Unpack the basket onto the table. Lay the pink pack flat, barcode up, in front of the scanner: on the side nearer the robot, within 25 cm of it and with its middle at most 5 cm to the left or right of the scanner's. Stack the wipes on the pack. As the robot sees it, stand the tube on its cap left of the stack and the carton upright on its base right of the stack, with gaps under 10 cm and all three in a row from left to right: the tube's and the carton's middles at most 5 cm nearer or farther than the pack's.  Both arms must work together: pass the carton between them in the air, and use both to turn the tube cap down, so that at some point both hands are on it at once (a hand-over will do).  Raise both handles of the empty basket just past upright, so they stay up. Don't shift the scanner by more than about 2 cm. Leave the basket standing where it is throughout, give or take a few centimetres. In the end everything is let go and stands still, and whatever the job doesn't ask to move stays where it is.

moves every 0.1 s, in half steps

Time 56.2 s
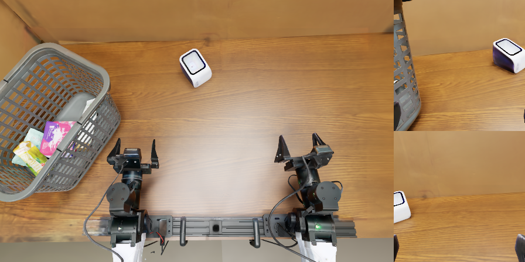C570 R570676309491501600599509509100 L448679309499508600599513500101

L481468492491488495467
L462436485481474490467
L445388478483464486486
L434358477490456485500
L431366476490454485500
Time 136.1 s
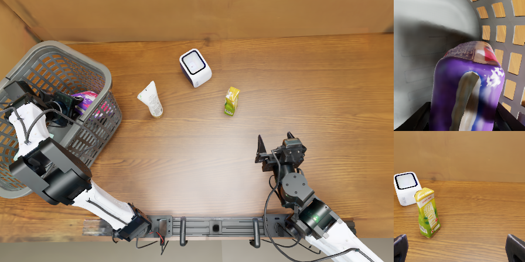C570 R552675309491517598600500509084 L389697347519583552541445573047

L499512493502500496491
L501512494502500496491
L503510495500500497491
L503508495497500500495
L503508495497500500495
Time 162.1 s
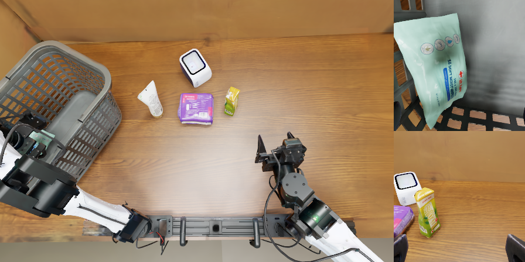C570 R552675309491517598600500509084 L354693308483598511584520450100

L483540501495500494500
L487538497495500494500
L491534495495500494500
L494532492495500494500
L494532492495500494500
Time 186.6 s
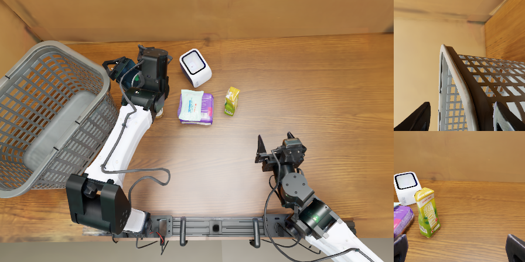C570 R552675309491517598600500509085 L433650354420524554525597493050

hold
hold
hold
L497500500
L494500499
L490500498
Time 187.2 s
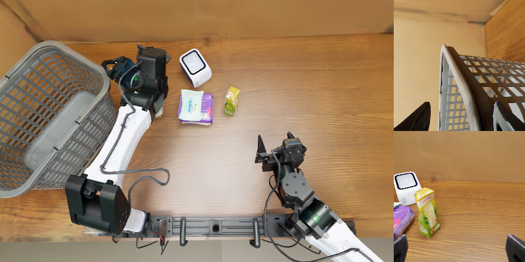C570 R552675309491517598600500509085 L432650354420524555525597493050

L491500495
L491500495
L492500496
L492500496
L492500496497500500500
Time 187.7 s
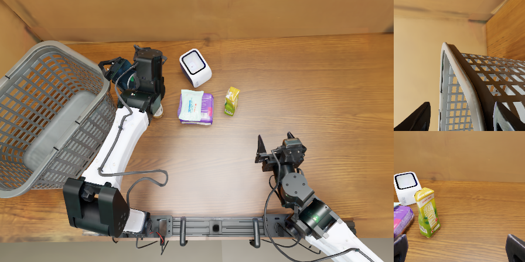C570 R552675309491517598600500509085 L430650353420524554525597493050

L492500496
L491500495
L493500495
L497500497
hold
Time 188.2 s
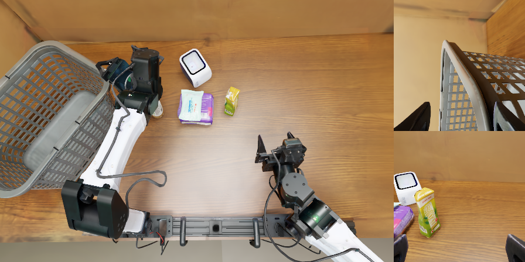C570 R552675309491517598600500509085 L429649353420525554525597492050

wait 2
L499504498
L495504497
L493504495
L492500496
L495496497
L493494498
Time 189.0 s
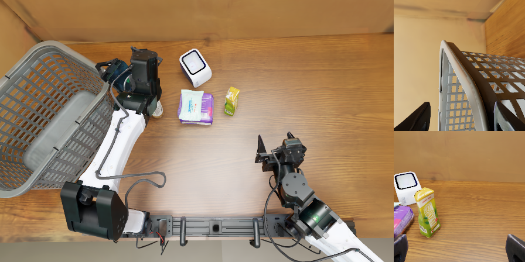C570 R552675309491517598600500509085 L428650352420526555525596491050

L492492496
L492492496
L491488495
L489488493
L489486493
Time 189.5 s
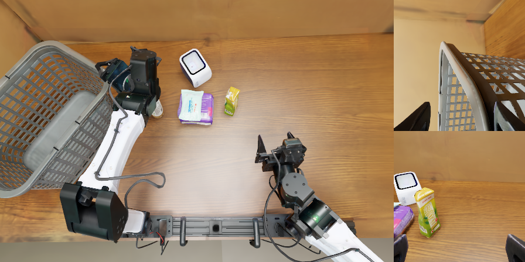C570 R552675309491517598600500509085 L428650353421526556526596491050

L486484493
L486482493501494502500
L485478491501494502500
L485476491503494503500
L484468493505492503500
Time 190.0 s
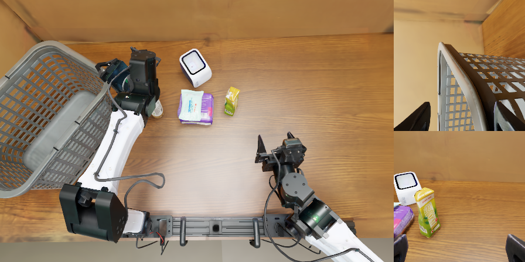C570 R552675309491517598600500509085 L428650352422528556526596489050

L484464493505492503500
L482458491505492503500
L482452491505492503500
L482444491507492502500
L482440491510492502500
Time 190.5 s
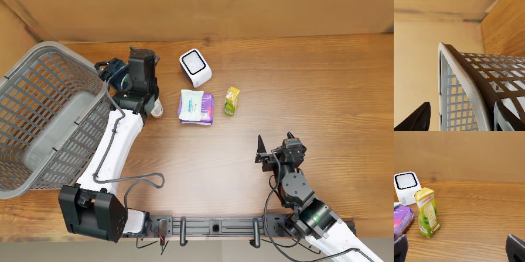C570 R552675309491517598600500509085 L428649352422529556526596487050

L481438492511492504500
L482446491510492502500
L484454493508492504500
L485458491508492504500
L486460493510492502500
